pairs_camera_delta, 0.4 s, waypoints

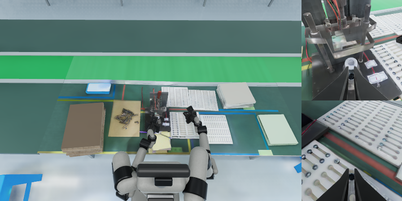R 281 107 1351, -49 -33 81, 82 -49 30, 8. L 43 146 1224, 33 -55 77, 94 30 -19, 8. Camera 1238, 0 -53 -85

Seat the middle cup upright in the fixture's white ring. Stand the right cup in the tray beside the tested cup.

R: position x=-3 y=-3 z=+7 rotation rx=+0.3 ry=+0.0 rz=-0.1 grip=-4 | L: position x=+6 y=-9 z=+10 rotation rx=+0.1 ry=-0.2 rz=-0.1 grip=-4
